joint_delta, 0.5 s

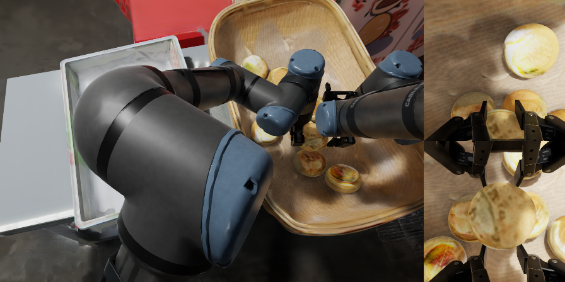R joints -88 -118 -123 -31 100 -85, 482 -366 95, -4 17 -98, 100 -5 -5, 48. L joints -125 -138 -83 -46 82 -123, 487 -260 93, -5 -14 -99, 100 -6 -4, 45. Camera 72 -11 894, 45 0 -89, -2 -100 -1

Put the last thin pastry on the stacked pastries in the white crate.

R509518500486502508501 L505520489495498505499
